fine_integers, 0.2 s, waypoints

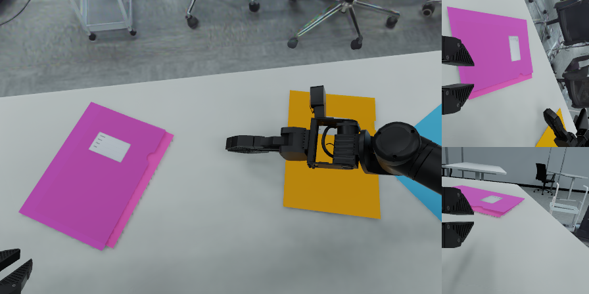R 469 -49 58, 26 89 -38, 5 -41 -91, 10. L 243 358 159, 60 -51 -62, -65 -76 0, 27. Camera 165 12 770, 39 -4 -92, -11 -99 0
46927,-4893,5792,-19719,1235,-2948,1017,24302,35812,15937,24231,-8921,11833,2670

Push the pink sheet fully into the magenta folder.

48769,-888,6420,-21537,2972,-2718,2419,24296,35823,15932,24219,-8923,11839,2766
